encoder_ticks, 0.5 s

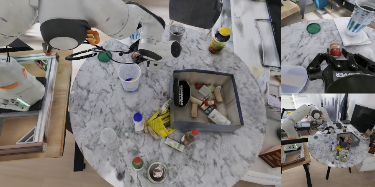R joints -5 55 19 -93 23 121 41, 524 240 34, -46 50 -73, 75 66 -2, 58. Camera 489 -434 880, 4 45 -89, 100 -7 0
1995,2673,2259,991,2312,3421,2518,58

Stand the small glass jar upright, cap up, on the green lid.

2003,2702,2254,1023,2330,3414,2513,57
